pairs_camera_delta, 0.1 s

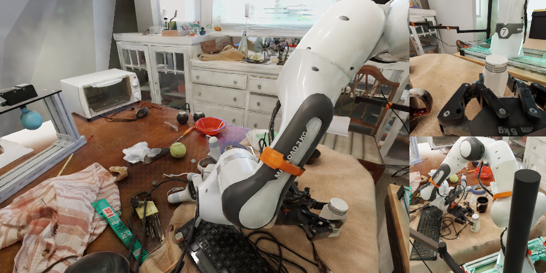R 320 198 519, 98 13 14, 6 51 -86, 51. Camera 506, -1 -86 -52

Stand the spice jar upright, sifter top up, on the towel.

position x=-2 y=-3 z=-3 rotation rx=-0.2 ry=+0.1 rz=+0.5 grip=+16
